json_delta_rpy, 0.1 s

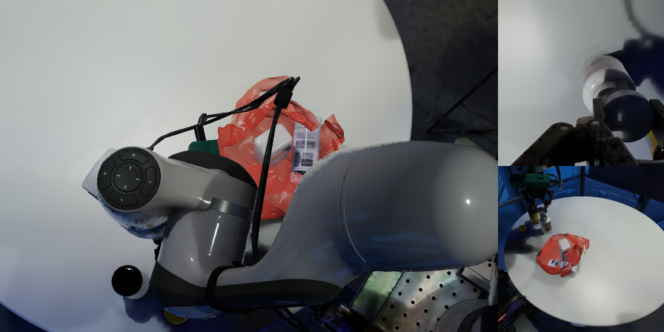R 521 124 131, 2 -1 -100, -70 71 -2, 40. Camera 314 199 1184, 14 -21 -97, -83 -56 0

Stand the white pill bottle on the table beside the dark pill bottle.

{"arm": {"position": {"x": -2.9, "y": -0.1, "z": 0.3}, "rotation": {"roll": 0.0, "pitch": 0.0, "yaw": -0.8}, "grip": 0.00}}
